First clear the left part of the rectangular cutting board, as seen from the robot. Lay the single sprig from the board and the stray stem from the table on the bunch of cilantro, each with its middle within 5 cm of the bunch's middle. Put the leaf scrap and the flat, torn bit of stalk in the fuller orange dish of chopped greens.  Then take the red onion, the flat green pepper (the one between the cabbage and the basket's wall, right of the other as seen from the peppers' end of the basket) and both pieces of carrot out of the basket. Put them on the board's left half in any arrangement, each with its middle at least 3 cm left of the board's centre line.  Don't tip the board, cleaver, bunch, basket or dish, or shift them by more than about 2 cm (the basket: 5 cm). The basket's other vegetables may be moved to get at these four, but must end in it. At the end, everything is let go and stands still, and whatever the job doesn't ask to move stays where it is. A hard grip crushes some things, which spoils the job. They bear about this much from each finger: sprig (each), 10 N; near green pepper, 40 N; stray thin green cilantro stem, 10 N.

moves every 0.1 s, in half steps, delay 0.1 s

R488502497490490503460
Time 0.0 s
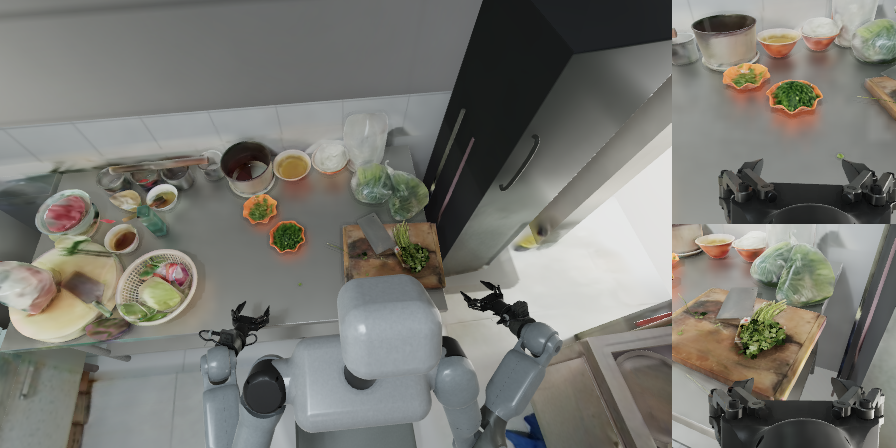C561 R616814358464559572589500545090e592793233 L423811343517557580598498480090e431769198

R476504495478478507460
R472504497474470507460e626428511
R474504497474470507460e631414515
R476512491472468505465
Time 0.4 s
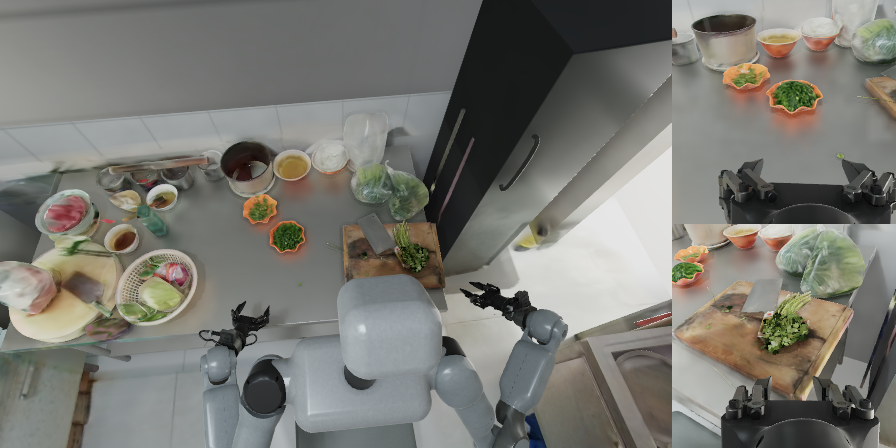C561 R611814357451565558582511556044e607786236 L423811343517557580598498480090e431769198

R474510491474466505477
R472508495478466505491e597420551
R470508494478466505500e597406553
R470514492480464501500
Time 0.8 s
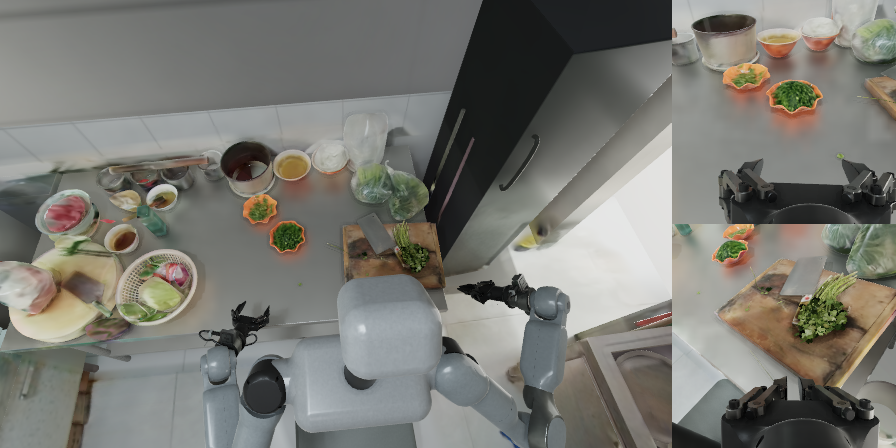C561 R606815356439569538569524569015e624773242 L423811343517557580598498480090e431769198

R468514492482462497500
R462514494488462493500e562418569
R462514494493462490500
R462520492497464482500
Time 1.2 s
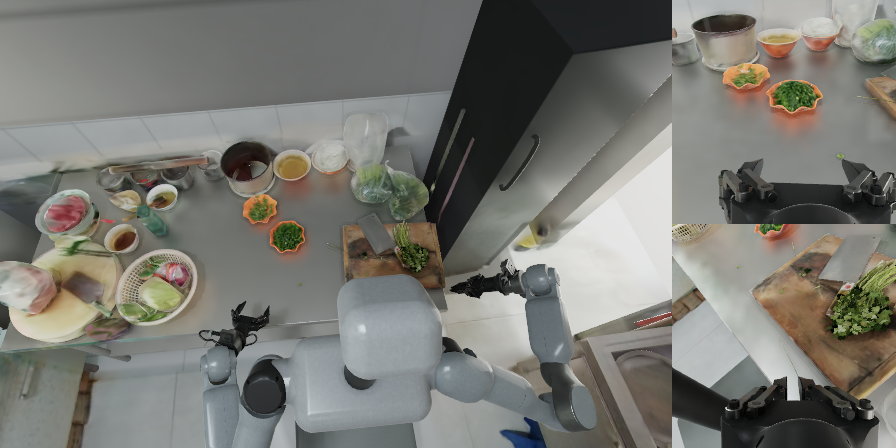C561 R598818355433573511548531582015e640756256 L423811343517557580598498480090e431769198

R462518496503466476500e531434550
R462516500509470472500e526432539
R466518494510472470500
R470518494512474471500
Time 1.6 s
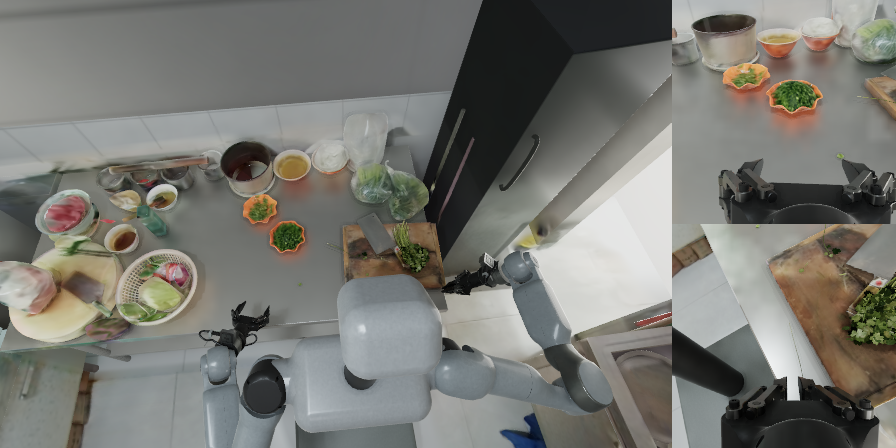C561 R592821355443582502536523590015e645746265 L423811343517557580598498480090e431769198

R470516498512478471500
R472518501512480469500e510460531
R474520499514480467500e510456537
R472528501509484474500
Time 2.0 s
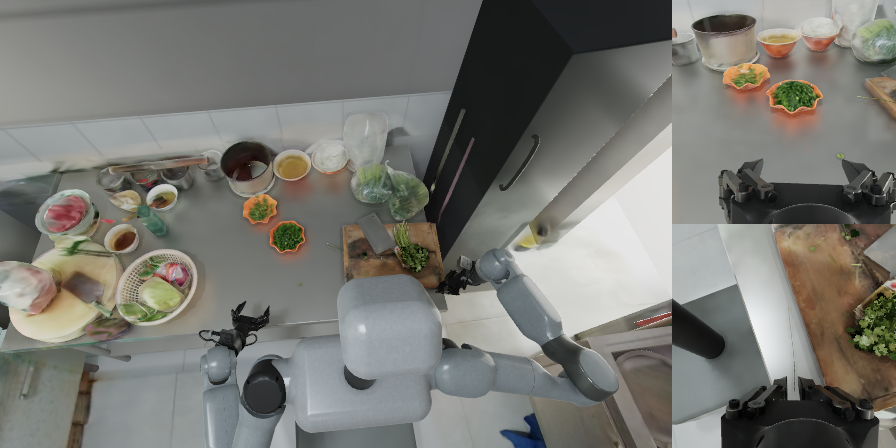C561 R587825356465593503525506597015e647739271 L423811343517557580598498480090e431769198

R464536504505490484500
R464550508500494492500
R462556508498496496500
R468556504
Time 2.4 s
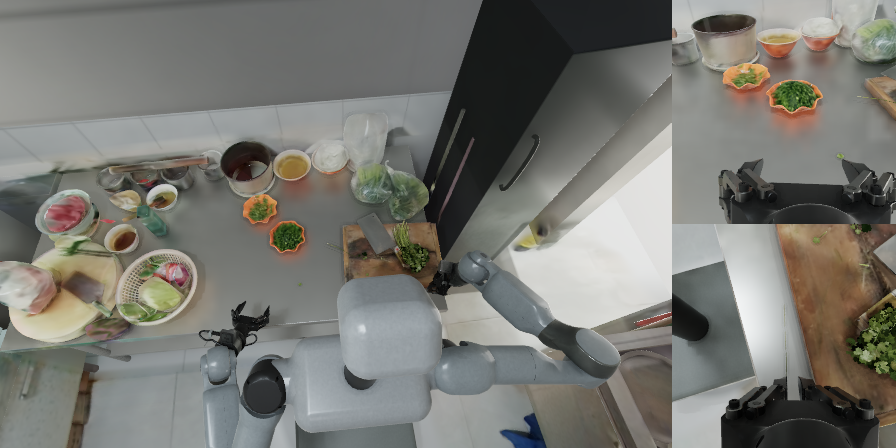C561 R580833359473596507520499598015e648731282 L423811343517557580598498480090e431769198

R474550501
R478542499
R490526495
R492520496
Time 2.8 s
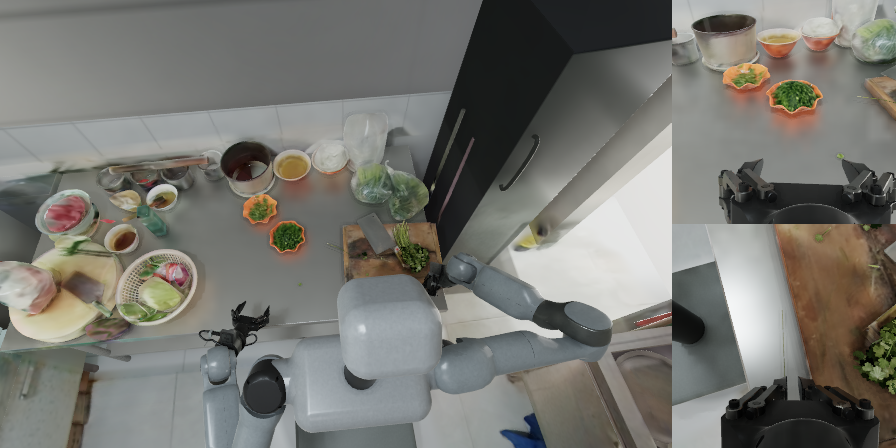C561 R575841361474596506520499598015e647723295 L423811343517557580598498480090e431769198

R490520499
R488522497
R490518495
R492516496
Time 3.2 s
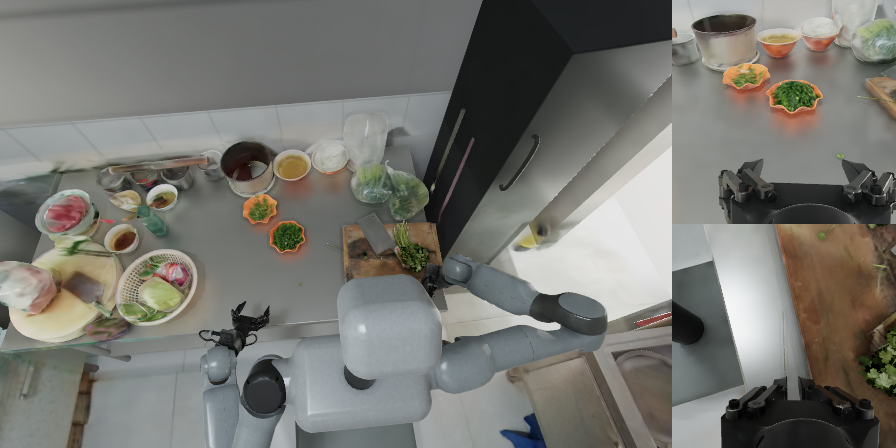C561 R573844361475597506519499598015e646721301 L423811343517557580598498480090e431769198

R494512498
R494512498
R494510500
R494510498
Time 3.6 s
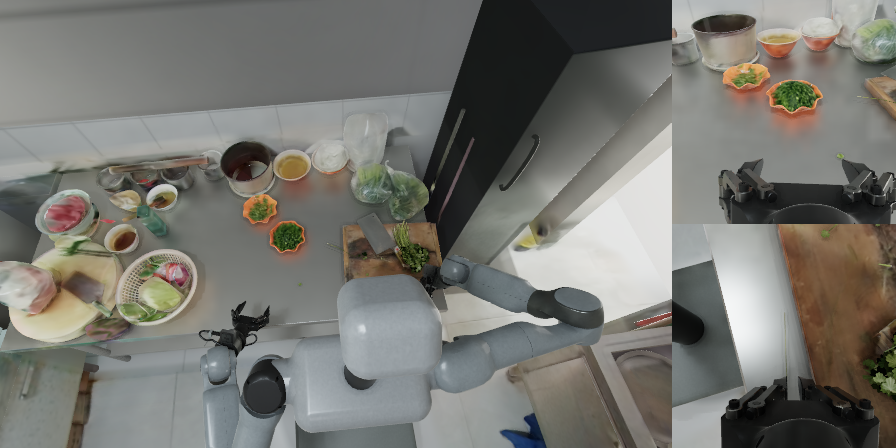C561 R572847361475597505519500598015e645720304 L423811343517557580598498480090e431769198

R496508500e493484520
R496504500e493484516
hold
hold
